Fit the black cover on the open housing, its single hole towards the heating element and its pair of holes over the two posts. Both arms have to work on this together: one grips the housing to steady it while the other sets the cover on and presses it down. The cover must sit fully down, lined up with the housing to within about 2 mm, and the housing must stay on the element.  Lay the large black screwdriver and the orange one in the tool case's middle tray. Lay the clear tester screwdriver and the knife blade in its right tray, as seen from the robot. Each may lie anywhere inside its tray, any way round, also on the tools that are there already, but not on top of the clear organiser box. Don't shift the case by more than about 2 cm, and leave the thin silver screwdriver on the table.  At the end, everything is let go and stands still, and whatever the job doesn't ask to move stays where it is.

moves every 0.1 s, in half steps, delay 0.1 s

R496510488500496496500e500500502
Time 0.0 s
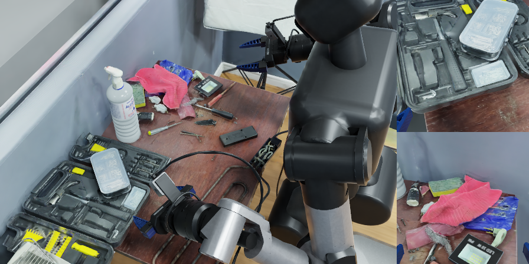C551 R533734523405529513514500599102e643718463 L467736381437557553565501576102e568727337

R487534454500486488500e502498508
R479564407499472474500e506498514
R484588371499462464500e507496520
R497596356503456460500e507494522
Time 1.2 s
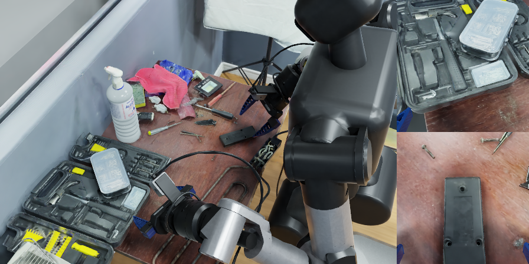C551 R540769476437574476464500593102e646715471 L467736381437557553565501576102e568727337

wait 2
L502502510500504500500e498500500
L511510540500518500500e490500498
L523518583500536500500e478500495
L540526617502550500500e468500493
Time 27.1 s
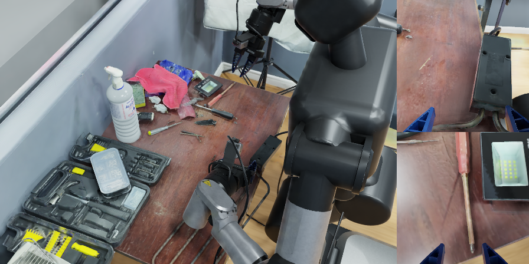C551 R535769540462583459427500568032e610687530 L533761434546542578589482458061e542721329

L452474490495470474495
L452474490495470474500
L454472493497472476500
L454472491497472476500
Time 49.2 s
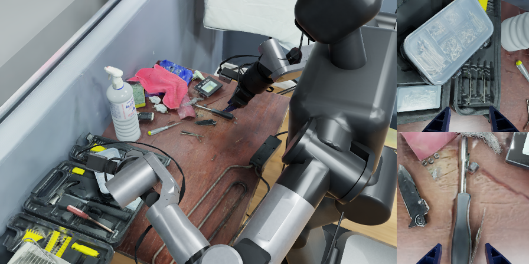C551 R524771499454586520539500592037e615713511 L451737411475574562522442578034e513690320

L573448540534492491500
L573448540534492491506
L573448542536492489506
L573448542536492489506
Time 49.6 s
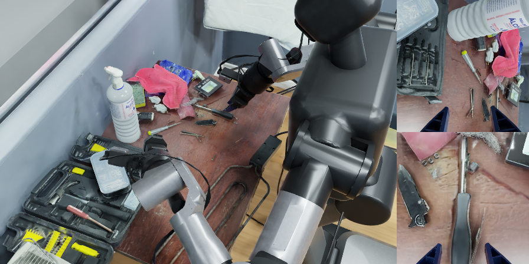C551 R524771499454586520539500592037e615713511 L466726420475558578513422562038e522693314

L573448542534490491500
L543470525520494495500e540544505
L514492506506500498500e518528509
L496498498
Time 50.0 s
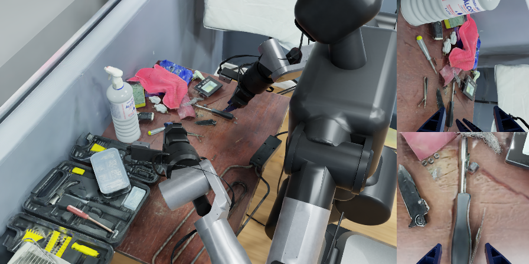C551 R524771499454586520539500592037e615713511 L477718427475543586506412546042e530700313

hold
hold
hold
R480512509496502502494
R463520517492504504494
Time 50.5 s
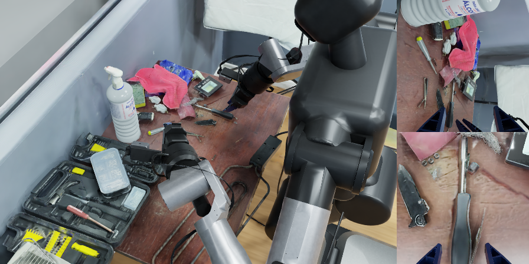C551 R524772499454586519539501592036e615713511 L477718427474543586506412546042e530701313

R461522521494506504500
R474514513496504502500
R480514507496504500500
R480516507
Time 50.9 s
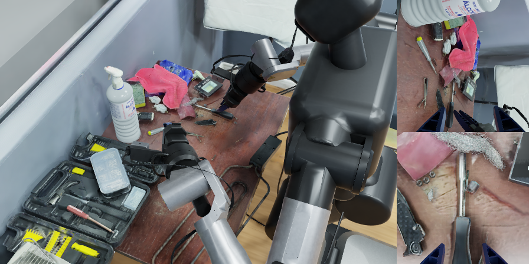C551 R518775502453586517542505591032e612714511 L477718427474543586506412546042e530701313

R484516505498502502500
R490510502
R496512500
R496512498
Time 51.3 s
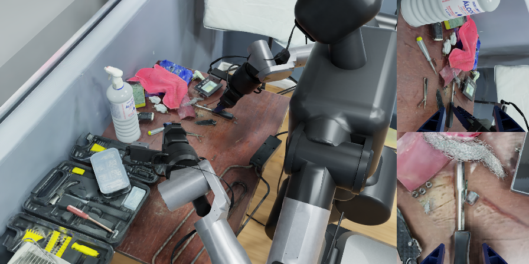C551 R515778503452586517543506590032e611715510 L477718427474543586506412546042e530701313

R496512500e498510486
R494510502e498510486
R494510504
R496510504
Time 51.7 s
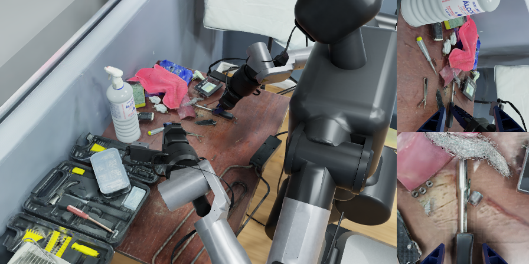C551 R515780503452586516543507590032e610716508 L477718427474543586506412546042e530701313

R496506502
R498504500500500500468
R498502500500500500468
R498500500500500500482
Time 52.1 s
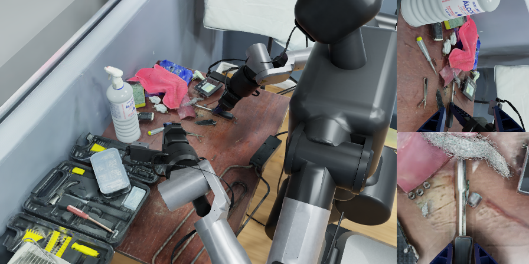C551 R514781503452586516543507590017e610716508 L477718427474543586506412546042e530701313

R498500500500500500484
R500500500500500500484
R500500500500500500484
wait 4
R508498496
R514498492
R518476493
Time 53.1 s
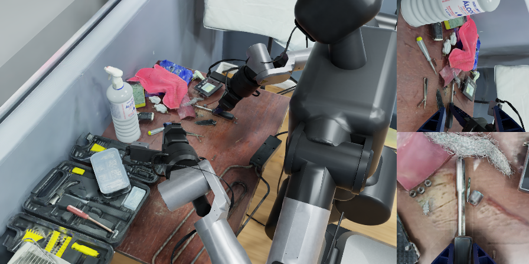C551 R515781502452586516543507590016e611716508 L477718427474543586506412546042e530701313

R518456497
R489434476494498504490
R463426453488494506490
R450434446486492508490
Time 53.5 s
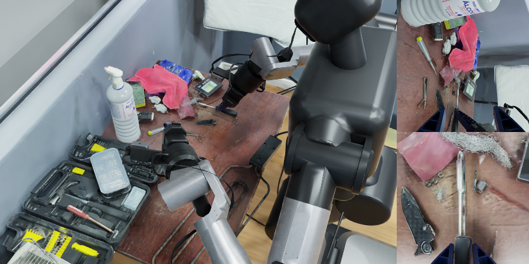C551 R516772498452587513542509590016e610715509 L477718427474543586506412546042e530701313

R452450448486494506490
R456460451486494506490
R454460450486494506490
R456462451488494506490
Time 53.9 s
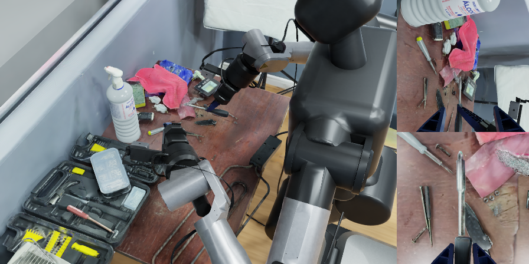C551 R507763488449586502537520591016e601716509 L477718427474543586506412546042e530701313

R456460451488494506490e452488508
R458462449486494506490e452484510
R457462453488494506490
R458464451486494504490
